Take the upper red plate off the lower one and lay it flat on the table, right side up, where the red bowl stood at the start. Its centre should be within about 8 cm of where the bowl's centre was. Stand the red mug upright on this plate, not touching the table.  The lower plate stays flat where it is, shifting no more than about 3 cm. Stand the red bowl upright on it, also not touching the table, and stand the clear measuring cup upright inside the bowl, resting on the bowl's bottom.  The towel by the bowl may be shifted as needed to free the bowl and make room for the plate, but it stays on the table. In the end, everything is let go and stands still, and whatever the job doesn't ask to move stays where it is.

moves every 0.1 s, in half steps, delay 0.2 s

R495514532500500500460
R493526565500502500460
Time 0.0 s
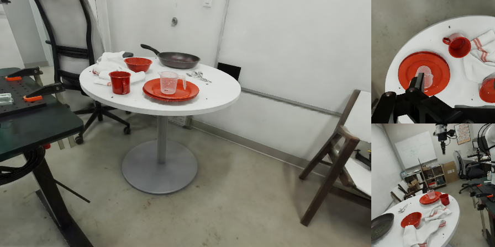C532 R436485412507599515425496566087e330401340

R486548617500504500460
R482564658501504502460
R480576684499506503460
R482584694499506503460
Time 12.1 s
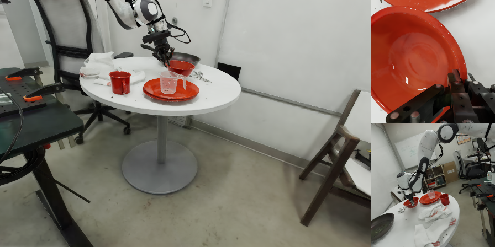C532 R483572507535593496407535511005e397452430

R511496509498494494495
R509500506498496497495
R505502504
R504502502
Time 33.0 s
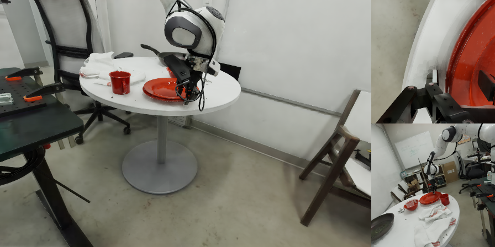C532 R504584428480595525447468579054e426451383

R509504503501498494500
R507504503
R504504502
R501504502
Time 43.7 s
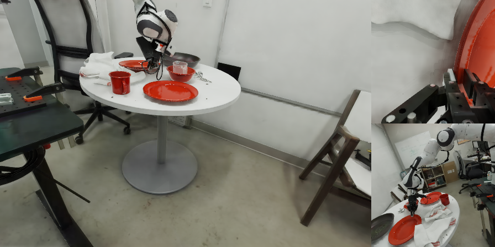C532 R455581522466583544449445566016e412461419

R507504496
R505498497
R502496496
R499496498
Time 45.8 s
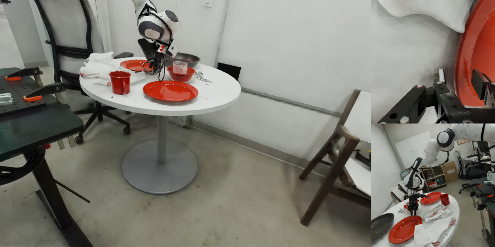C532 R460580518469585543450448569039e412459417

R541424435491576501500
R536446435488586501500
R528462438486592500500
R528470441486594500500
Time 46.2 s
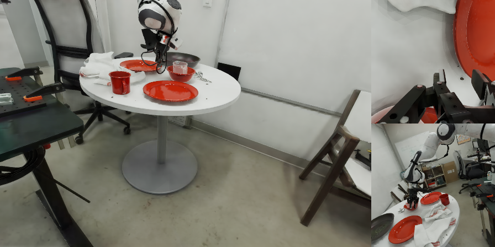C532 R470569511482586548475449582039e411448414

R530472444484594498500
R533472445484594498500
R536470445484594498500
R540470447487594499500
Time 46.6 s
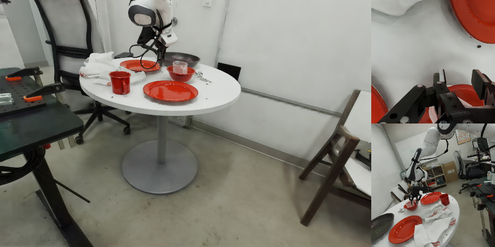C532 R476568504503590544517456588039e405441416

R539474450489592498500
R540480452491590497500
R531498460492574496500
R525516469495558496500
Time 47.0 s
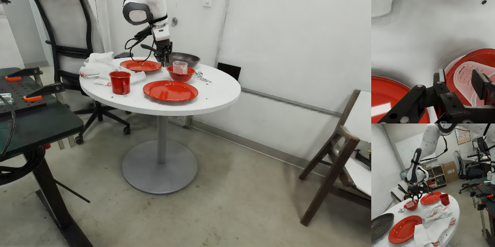C532 R483565497520593532555463575039e396439424

R516522480497534495500
R513520487498520497500
R513508494499510496500
R514500500502506496500
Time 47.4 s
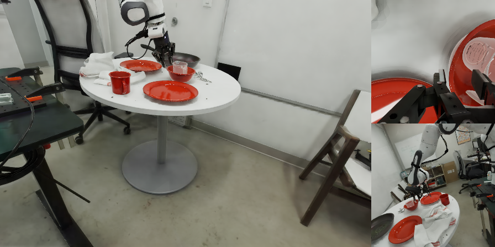C532 R484568493526594523571465562039e389440430

R512496504502502496500
R511496505
R508498504
R505500504
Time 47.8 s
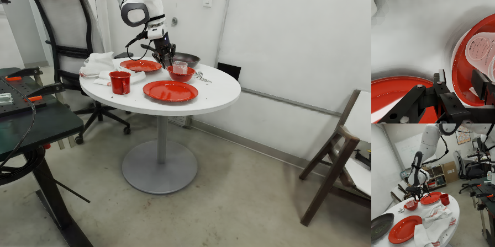C532 R485567493527594522572465560039e389441430

R502502503
hold
hold
hold
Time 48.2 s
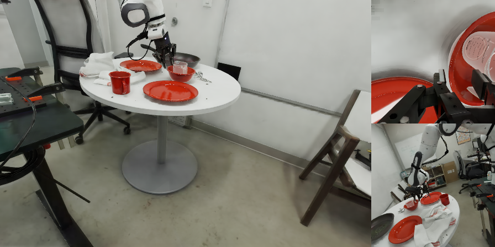C532 R486567494528593523572464559039e389442431

hold
hold
hold
hold
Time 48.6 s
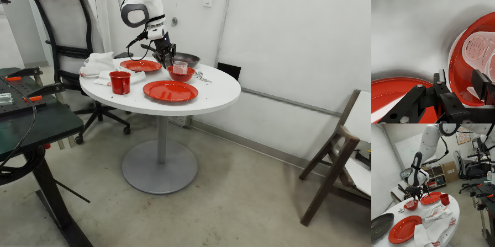C532 R486568494529593523572463560039e389442431

hold
R504520502500500500488
R509542506500500500488
R513556508500500500490
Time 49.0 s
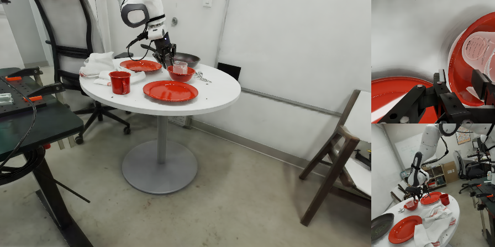C532 R486568494528593523571464560036e389443431

R517564511
R518558509
R518548512
R515530512
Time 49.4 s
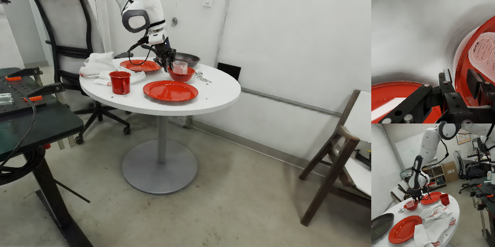C532 R487575494529593521571464561026e390448433

R511516512
R508506512506500501500
R504502509506500501500
R502502506
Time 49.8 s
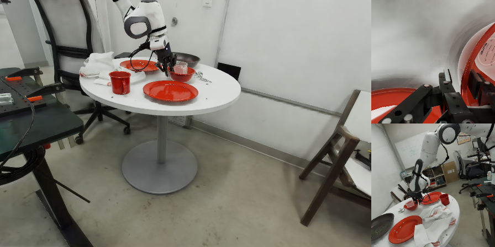C532 R488579494529593521571464561026e392452433

hold
hold
hold
hold
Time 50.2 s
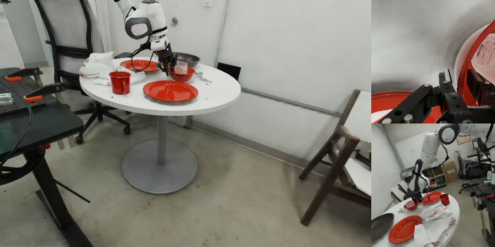C532 R489579495529593523571463560026e393452433

hold
hold
hold
hold
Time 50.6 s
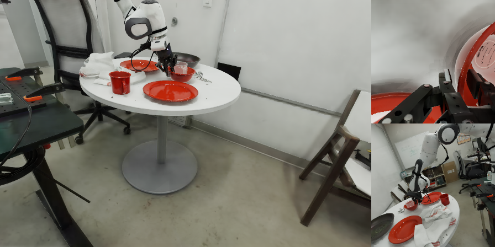C532 R489579495528593524571463560026e393452433

R501500497500500500473
R501498497500500500473
R499498498500500500476
R499498498500500500485
R499498498500500500494
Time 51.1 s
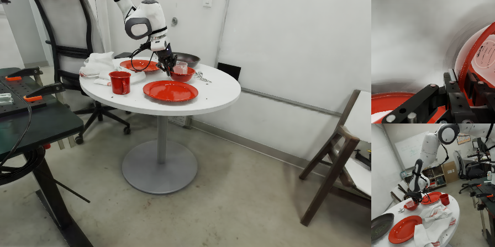C532 R489579495529593524571463560006e393452433

R499498498500500500495
R499486498
R499474498
R497454488
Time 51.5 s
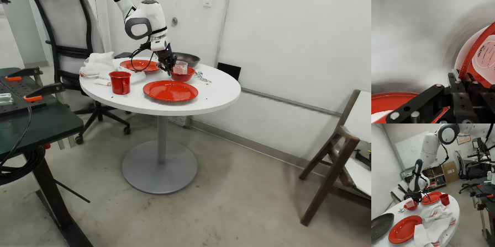C532 R489579495529593524571463560004e393451432

R496432479
R489422443
R481418410
R472430377
R462444360
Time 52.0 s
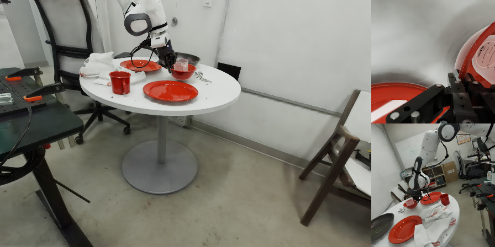C532 R490573491530592524570462560004e393446430

R453456353
R451462353
R450466356
R452468359
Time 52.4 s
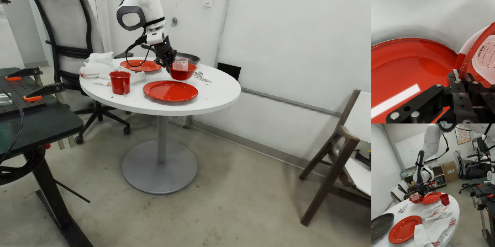C532 R488569471530593523571462560004e396434420

R455472367
R459478373
R465490401
R472504425
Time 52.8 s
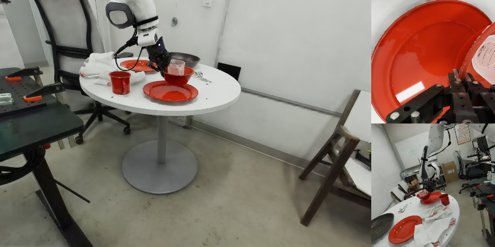C532 R483568450529593523571463560004e403427406

R478502459
R485498484
R490494499
R494492506
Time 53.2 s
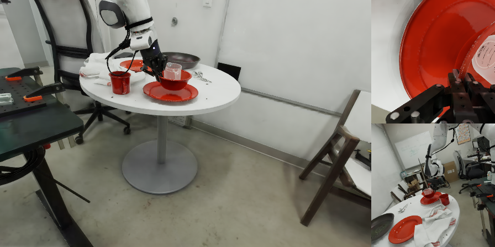C532 R480570440528593523571463560004e408425395

R496494505
R498494501
R497494499
R497494499
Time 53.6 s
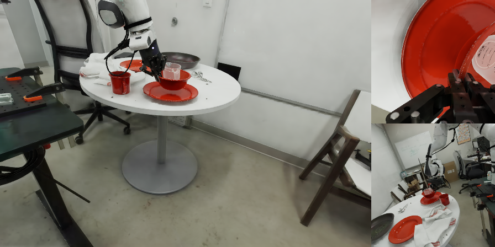C532 R480569441528593524571463560004e408425395

R497496499
R498496501
R498496501
R500496500
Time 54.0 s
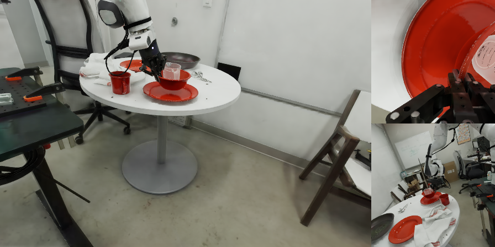C532 R480569441529593524571463560004e408425395

R500496500
hold
hold
hold
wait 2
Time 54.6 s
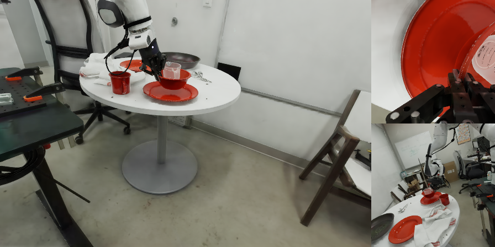C532 R479569441529593524571463560004e408425394

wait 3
R498518497
R498536497
R498544497
R501548497
R503544498500502500496
R508538502e532536491
R514528507
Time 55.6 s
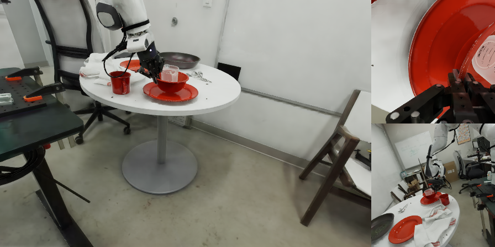C532 R477573440528593523571464560004e410426394

R517520511
R519516511
R519514511
R518514509
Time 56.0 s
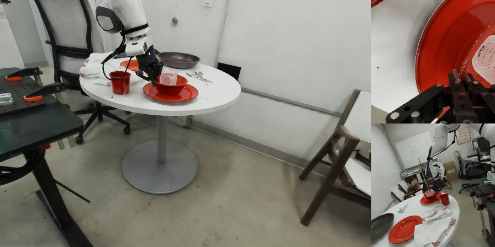C532 R476575439527594522572465560004e411428394

R517514511
R514514507
R511512505
R505506504
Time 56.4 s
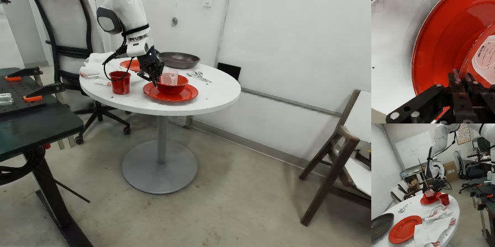C532 R478576440528593523571464560004e412429393

R501502504
R497502502
R496502501
R496500501
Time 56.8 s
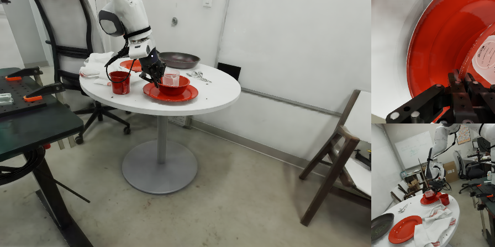C532 R479576440529593523571463560004e414431392

R496500501
R494500499
R494500499
R494500499
R494500499
R494500499
R494500499499498503517
R494500499499498503517
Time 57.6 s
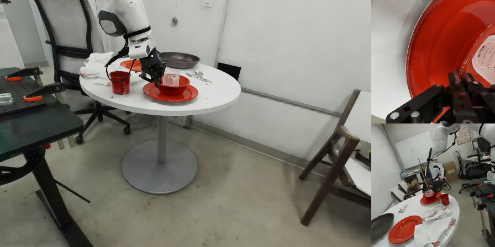C532 R479576440529593523571463559004e414431392

R494500499499498503516
R498498497500500500507
R493478490
R488460486
